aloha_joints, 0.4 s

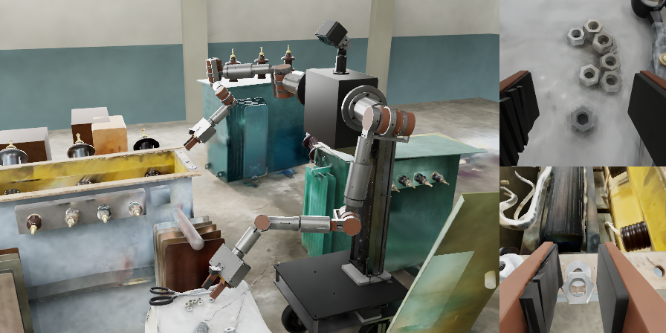R joints -11 41 4 -120 32 83 88, 536 -344 309, 77 -1 -64, -1 -100 -1, 20. L joints -100 -86 103 -82 22 54 -44, 649 429 48, 69 12 -71, 17 -98 0, 51. Camera 986 1739 978, -32 -88 -34, -94 34 0
[-1.742, -1.504, 1.793, -1.427, 0.386, 0.948, -0.767, 0.72, -0.189, 0.712, 0.063, -2.091, 0.556, 1.455, 1.531, 0.28]

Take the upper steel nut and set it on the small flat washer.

[-1.743, -1.518, 1.791, -1.395, 0.417, 0.929, -0.796, 0.49, -0.168, 0.722, 0.010, -2.047, 0.549, 1.400, 1.545, 0.23]
